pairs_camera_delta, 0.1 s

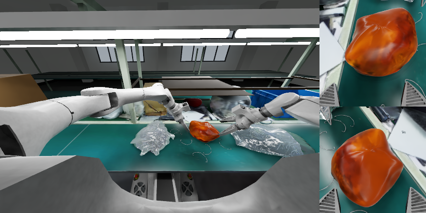R 448 155 654, -40 51 77, 50 -58 64, 119. L 210 144 722, 55 61 57, 8 64 -76, 119. Base. Camera 580, -1 -87 -49

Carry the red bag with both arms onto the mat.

R: position x=+1 y=+9 z=+5 rotation rx=+0.1 ry=+0.1 rz=+0.0 grip=+1 | L: position x=+10 y=+0 z=+2 rotation rx=+0.2 ry=+0.6 rz=+0.0 grip=-1 | base forward=+0 left=+0 turn_left=+0.0
